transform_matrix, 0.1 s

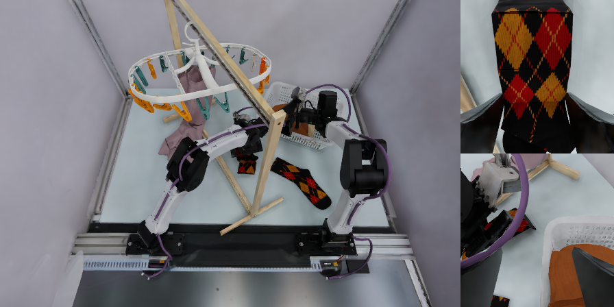R 446 -152 176, 34 92 -21, 94 -35 -2, 85. L 374 -20 49, 47 12 -87, 25 -97 0, 74. Camera -185 19 967, 51 2 -86, 1 -100 -2
right matrix: 0.088 0.938 0.335 0.446 0.191 -0.346 0.918 -0.152 0.978 -0.017 -0.210 0.176; gripper: 0.085
left matrix: 0.847 0.246 0.471 0.374 0.212 -0.969 0.124 -0.020 0.487 -0.005 -0.873 0.049; gripper: 0.074

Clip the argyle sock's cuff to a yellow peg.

right matrix: 0.087 0.938 0.336 0.446 0.191 -0.346 0.918 -0.152 0.978 -0.016 -0.209 0.177
left matrix: 0.900 0.249 0.357 0.360 0.222 -0.968 0.116 -0.021 0.374 -0.025 -0.927 0.027; gripper: 0.034
